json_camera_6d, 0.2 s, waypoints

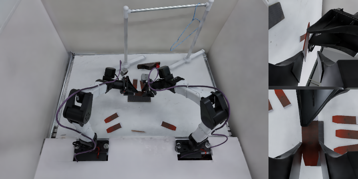R 55 20 959, -87 25 42, -2 -87 48, 33. L 6 15 950, 93 13 34, 36 -45 -82, 27. Camera 978, 0 -50 -87
{"right": {"position": [0.055, 0.020, 0.959], "rotation": [-0.487, -0.413, -0.769, -0.022, -0.875, 0.484], "gripper": 0.033}, "left": {"position": [0.006, 0.015, 0.950], "rotation": [-0.051, -0.884, 0.465, 0.358, -0.451, -0.818], "gripper": 0.027}}

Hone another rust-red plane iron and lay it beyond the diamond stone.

{"right": {"position": [0.055, 0.019, 0.959], "rotation": [-0.487, -0.413, -0.769, -0.022, -0.875, 0.484], "gripper": 0.000}, "left": {"position": [0.005, 0.012, 0.960], "rotation": [-0.076, -0.883, 0.463, 0.365, -0.457, -0.812], "gripper": 0.023}}
